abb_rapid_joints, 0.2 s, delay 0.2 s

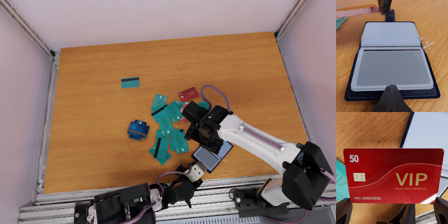R joints 41 99 70 -63 -4 74, 217 -100 76, -7 4 -100, -54 -84 1, 84. L joints -80 115 30 58 -27 -14, 142 -88 16, 57 -70 -42, -77 -63 1, 0. Camera 68 32 864, 34 -1 -94, -9 -100 -2
T_ROB_R: MoveAbsJ [41.2,98.5,70.1,-62.9,-3.7,74.1], vmax, fine, tool0;
T_ROB_R: g_MoveTo 84.2;
T_ROB_L: MoveAbsJ [-80.5,115.4,29.6,57.9,-26.9,-13.9], vmax, fine, tool0;
T_ROB_L: g_MoveTo 0.0;

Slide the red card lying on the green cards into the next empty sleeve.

T_ROB_R: MoveAbsJ [41.7,90.0,60.2,-60.4,-6.4,84.7], vmax, fine, tool0;
T_ROB_R: g_MoveTo 80.9;
T_ROB_L: MoveAbsJ [-80.0,116.5,30.0,56.4,-25.7,-14.0], vmax, fine, tool0;
